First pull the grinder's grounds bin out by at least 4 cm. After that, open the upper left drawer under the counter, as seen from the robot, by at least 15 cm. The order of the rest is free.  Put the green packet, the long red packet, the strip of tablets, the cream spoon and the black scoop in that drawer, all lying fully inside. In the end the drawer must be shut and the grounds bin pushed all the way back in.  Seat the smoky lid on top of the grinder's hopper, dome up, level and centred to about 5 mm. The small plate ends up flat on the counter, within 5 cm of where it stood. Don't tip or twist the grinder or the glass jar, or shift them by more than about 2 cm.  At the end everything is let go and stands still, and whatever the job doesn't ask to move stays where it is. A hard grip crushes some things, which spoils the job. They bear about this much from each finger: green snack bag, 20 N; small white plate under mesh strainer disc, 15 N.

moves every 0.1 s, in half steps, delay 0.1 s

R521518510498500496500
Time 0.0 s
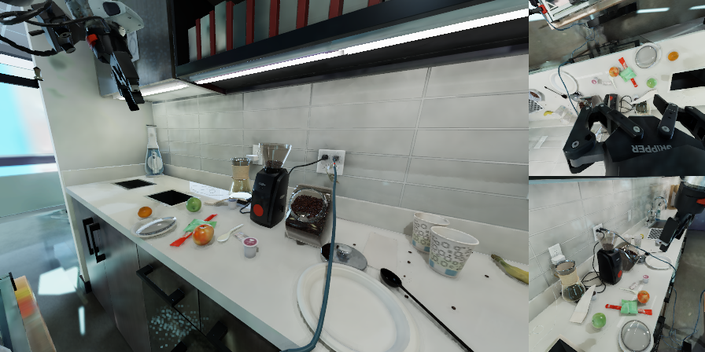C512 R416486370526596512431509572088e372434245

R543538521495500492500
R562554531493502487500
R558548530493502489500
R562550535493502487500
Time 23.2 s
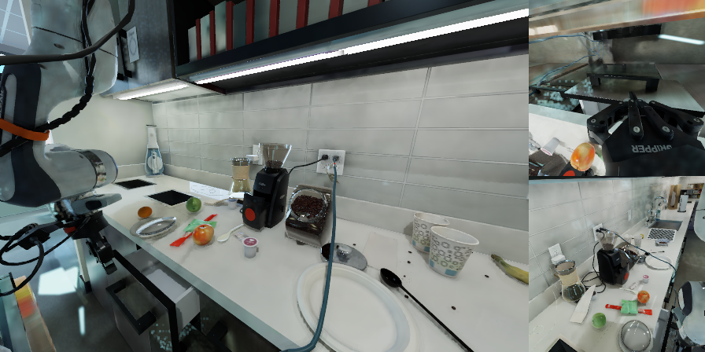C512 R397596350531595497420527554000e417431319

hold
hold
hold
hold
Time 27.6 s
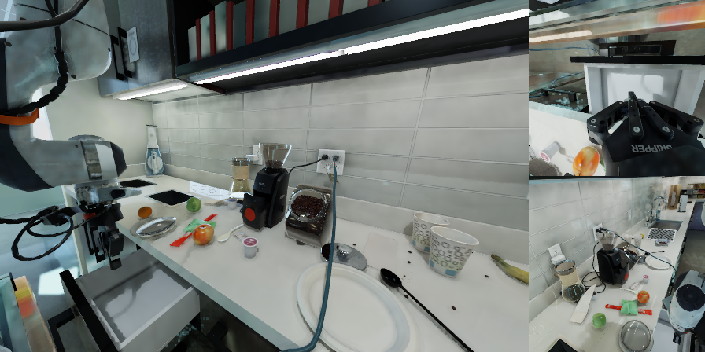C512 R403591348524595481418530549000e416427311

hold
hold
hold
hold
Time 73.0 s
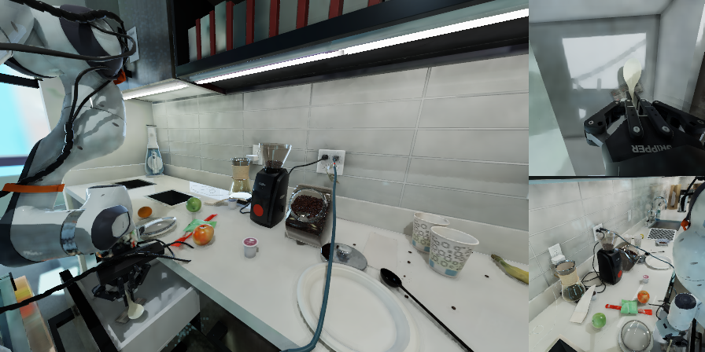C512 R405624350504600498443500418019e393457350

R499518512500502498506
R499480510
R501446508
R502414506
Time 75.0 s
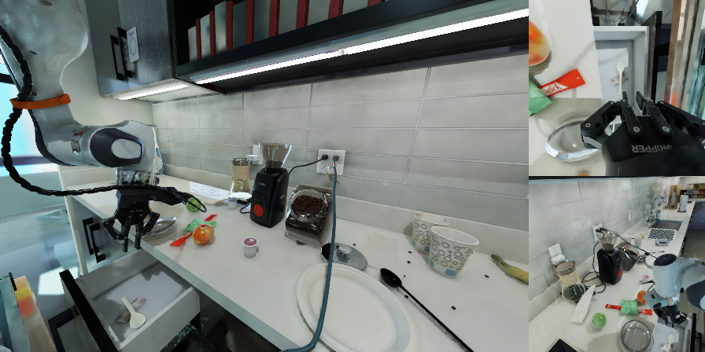C512 R408582355495598480443481420025e403422302

R499496508
R499498508
R500500506
hold
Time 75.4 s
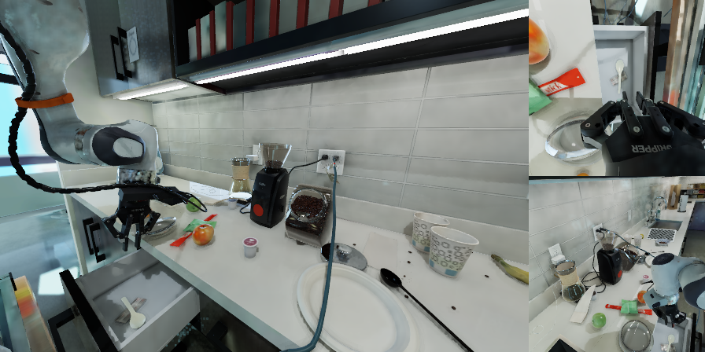C512 R408581356494598480444480420025e403422302

hold
hold
hold
R509492515504516498519
R518482531508532497519
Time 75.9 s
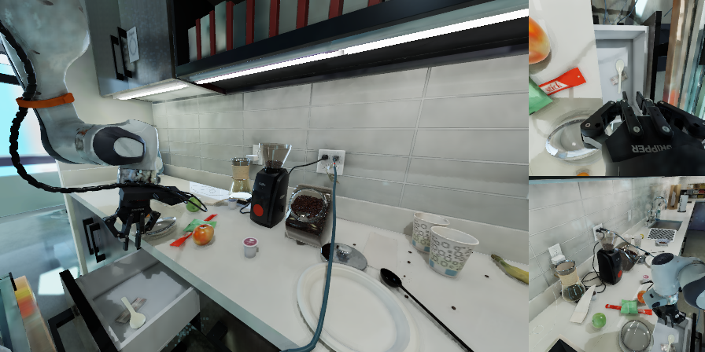C512 R408581356494598480443480420027e403422302

R529474548510546495516
R536468559513554493508
R545468569515556491500
R548470578515556491500
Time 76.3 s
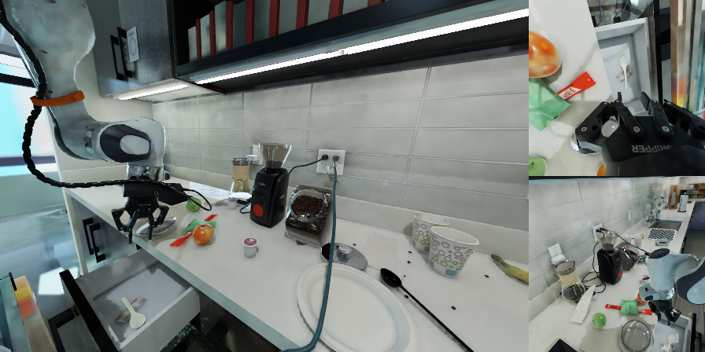C512 R412578364491599485426484435044e404422302

R552476584515556491500
R554482588515554491500
R543492569513542493500
R543500569510540495500
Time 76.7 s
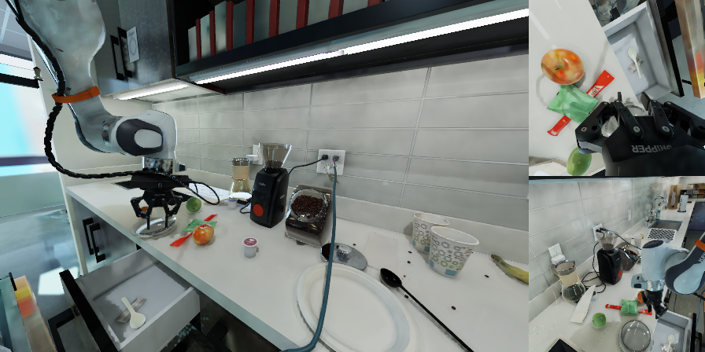C512 R419574376492599494412490454044e406423303

R547504576510542495500
R541506567510538495500
R547504576511540493500
R548504580511542493500
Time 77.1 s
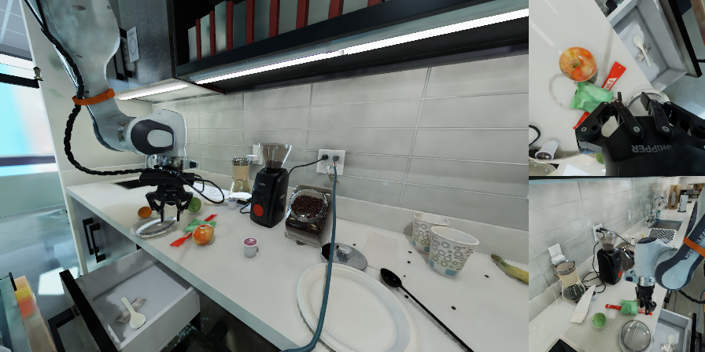C512 R424573385492600499405493471044e408424307

R543504569509536493500
R549504576509538493500
R552504580511540491500
R547504572509534491500
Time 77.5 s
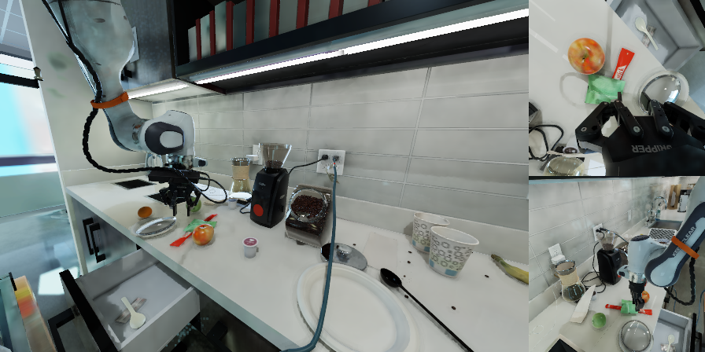C512 R430572395494600505401494490044e411426311

R547504574509536491500
R543504571509534491500
R541504571509534491500
R532504553507524492500
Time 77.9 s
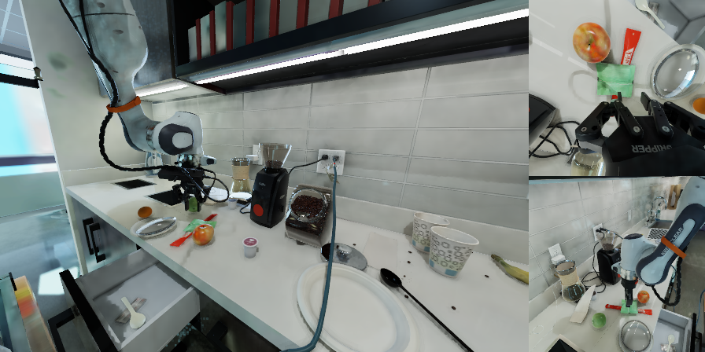C512 R436572404497600509400496507044e413428316

R529506546507520492500
R527504542507518492500
R525504540505518492500
R523502536505516492500
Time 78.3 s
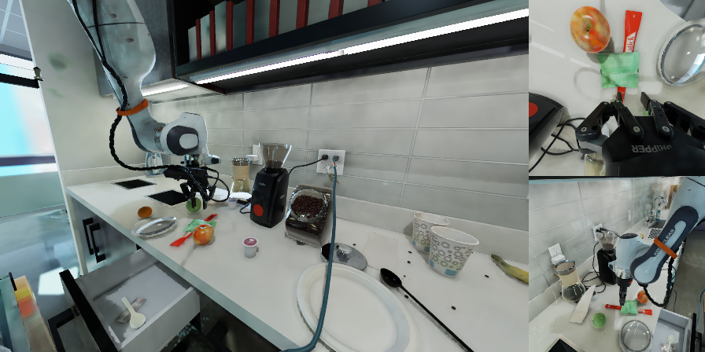C512 R439572410498599511401497516044e414430319

R520502532505514492500
R520502528505512492500
R518502525505512492500
R518502525505510490500
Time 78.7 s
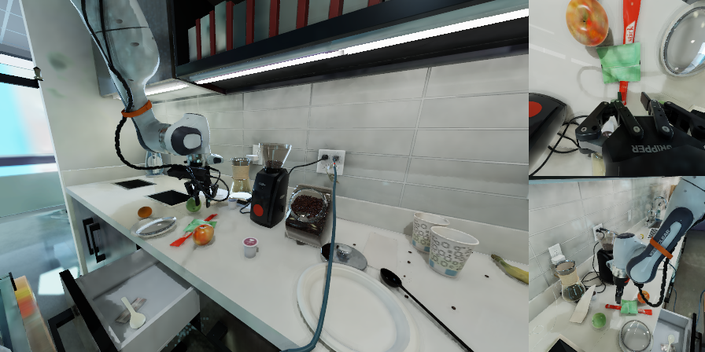C512 R440571413499599512403497522044e414431321

R518502525505510490500
R515504519503508492500
R511504515503504492500
R509504511502502494500
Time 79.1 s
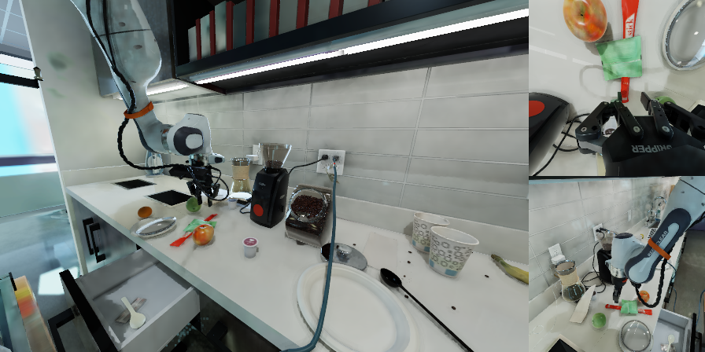C512 R442572415501599513403497525044e414432322

R507502509502502494500
R508502507502502494500
R508502507502502494500
R506502506502502494500
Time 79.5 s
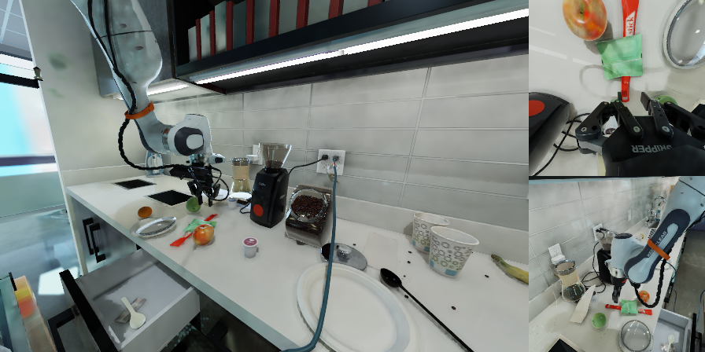C512 R442572415502599513403498526044e414432323

R504502504
hold
hold
hold
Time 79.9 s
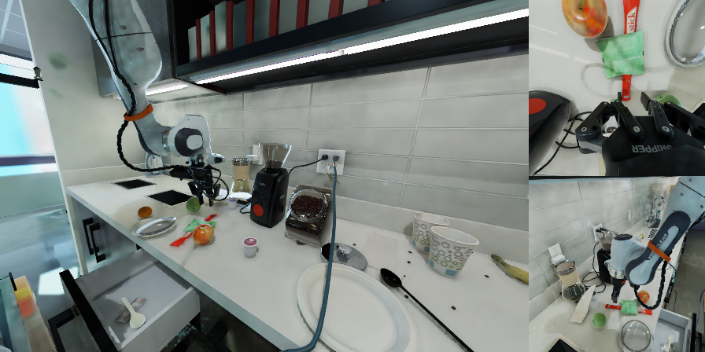C512 R443572416504599514404500527044e414433324

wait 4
R498526498
R498554498
R498552498
R498564498
R498560500
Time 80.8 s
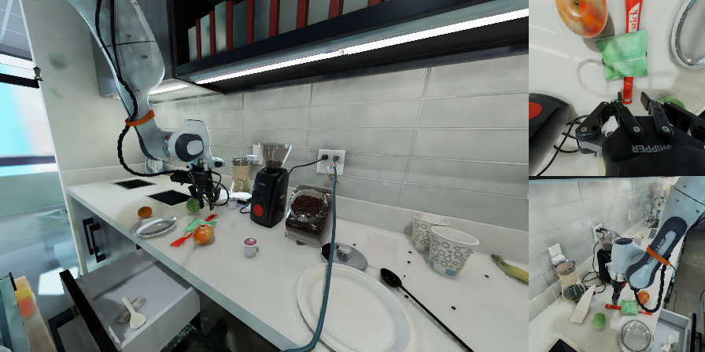C512 R443578416504599514404500527044e415435327

R500556502
R500542504
R500534506
R499528508
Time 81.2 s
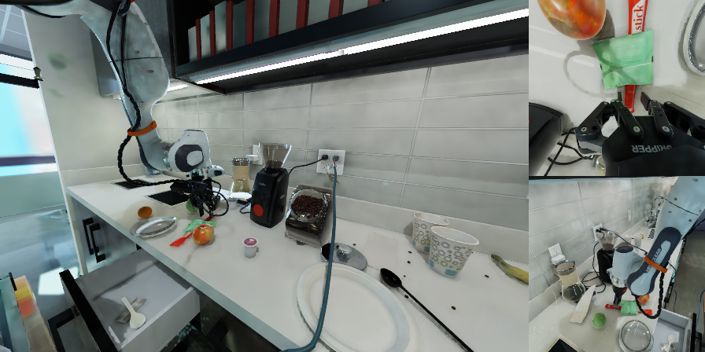C512 R443586415504599513404500527044e416438331

R499520508
R499518508
R499516508
R499510508500500500474
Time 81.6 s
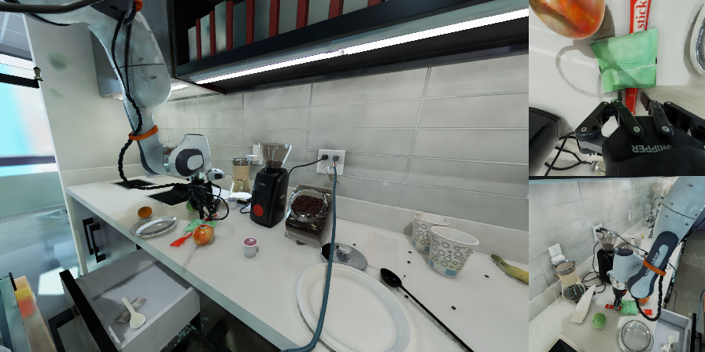C512 R443588415504599513404500527044e416440333

R499506508500500500474
R499504508500500500477
R500502506500500500486
R500502504500500502495
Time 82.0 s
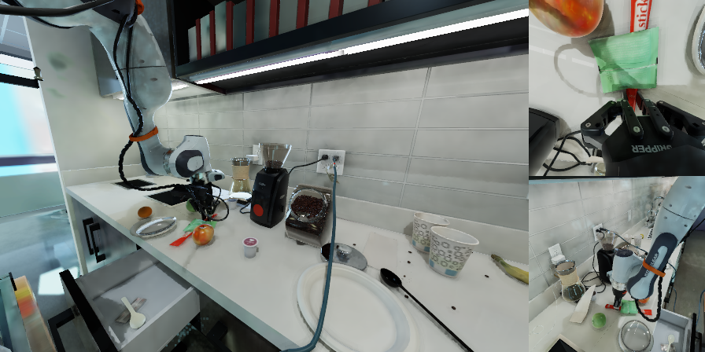C512 R443588416504599514404501526020e416440333

R498506498
R498508496
R498508496
R498508496
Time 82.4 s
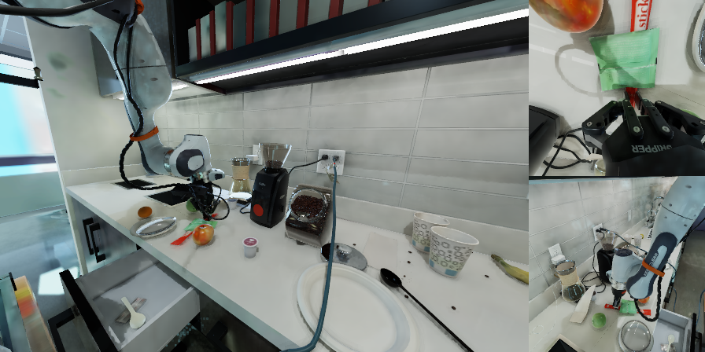C512 R443588416504599514404501526018e416440334

R498508496
R498506496
R498506496
R498504496
R500504498498504502500
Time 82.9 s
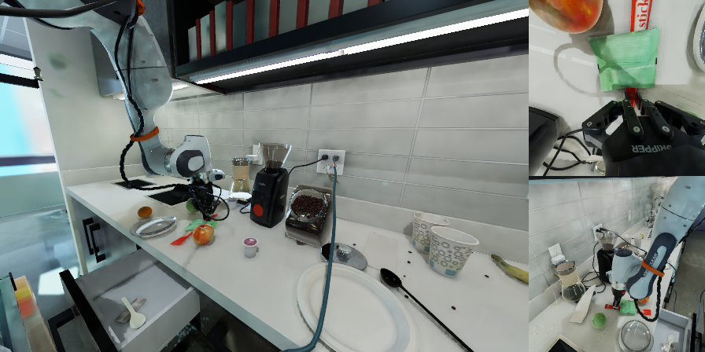C512 R443589416504599514404500527018e417441334

R502504498498508500500
R504504498498514500500
R506504500498520500500
R508504501498524498500
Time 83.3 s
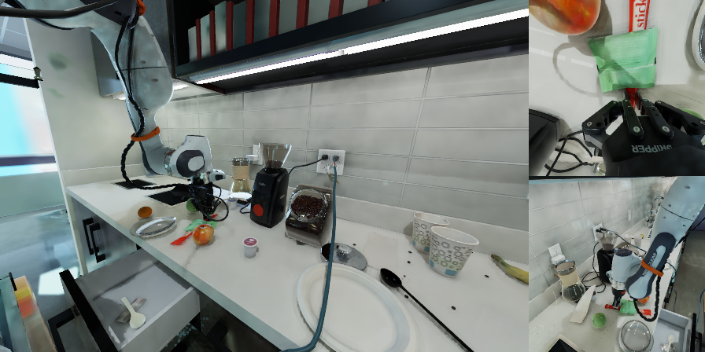C512 R443589416503599514405499531018e417441334

R510504501498526498500
R512504503500526498500
R514504503500528498500
R514502503500526498500
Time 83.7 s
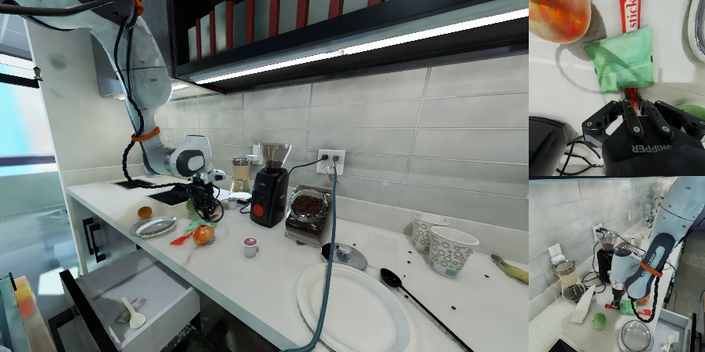C512 R444589416504599513409499541018e415441334

R512504503498524498500
R508504503498516498500
R506504502498510496500
R506502502500508496526
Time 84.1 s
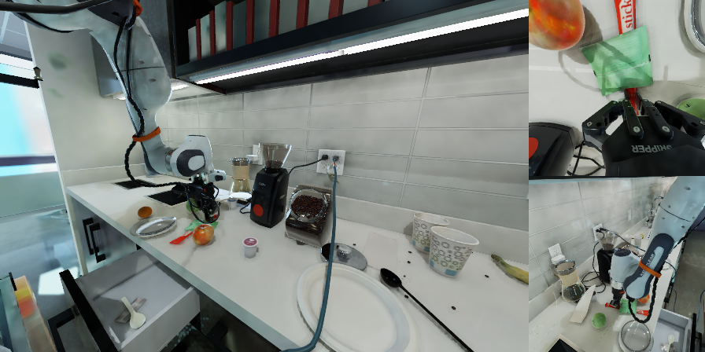C512 R445589416505599512412499548018e414441335

R506502502500506496526
R506502502500506496523
R504498506500504498515
R504494506502502498506
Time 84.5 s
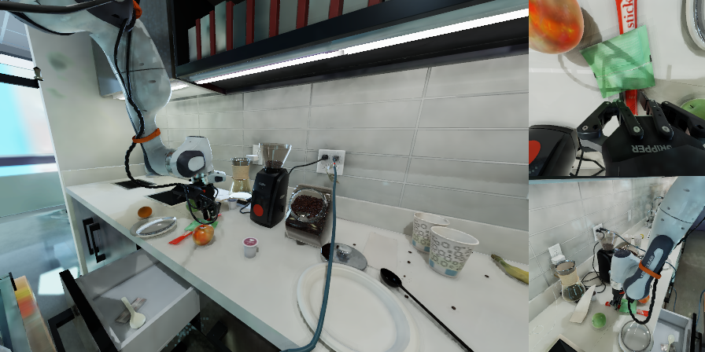C512 R445590416507599511414500550044e414442336

R501494508
R500494506
R500494506
R500494506
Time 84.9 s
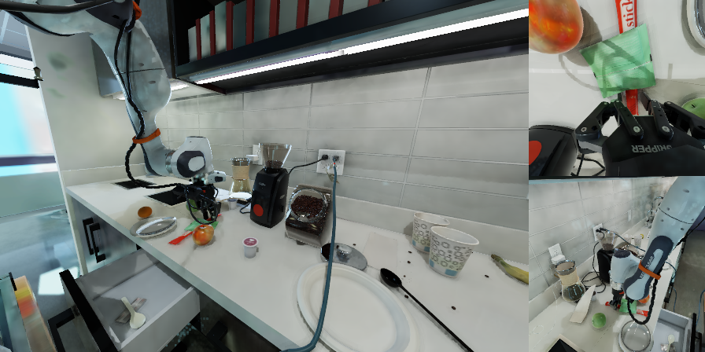C512 R445590416507599511414500551044e413442336

R500494506
R500494504
R500494504
R502494502
R502494502
